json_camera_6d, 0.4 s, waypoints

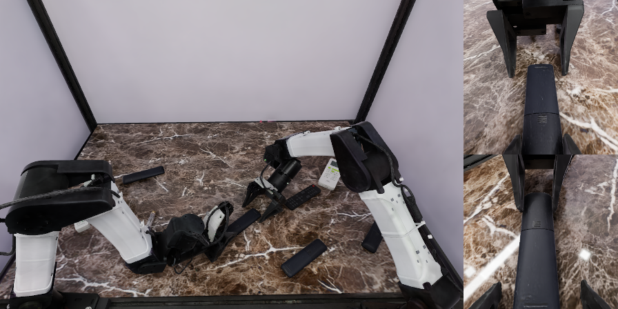R 67 171 770, -63 77 -2, -64 -51 57, 67. L -7 212 718, 70 -7 71, 63 53 -57, 37. Camera 663, -1 -74 -68
{"right": {"position": [0.067, 0.171, 0.770], "rotation": [-0.436, -0.375, -0.818, -0.640, -0.510, 0.574], "gripper": 0.067}, "left": {"position": [-0.007, 0.212, 0.718], "rotation": [0.339, -0.847, -0.410, 0.630, 0.528, -0.570], "gripper": 0.037}}

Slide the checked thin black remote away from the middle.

{"right": {"position": [0.067, 0.171, 0.770], "rotation": [-0.438, -0.376, -0.817, -0.639, -0.509, 0.576], "gripper": 0.064}, "left": {"position": [-0.007, 0.213, 0.718], "rotation": [0.338, -0.847, -0.409, 0.628, 0.527, -0.572], "gripper": 0.032}}
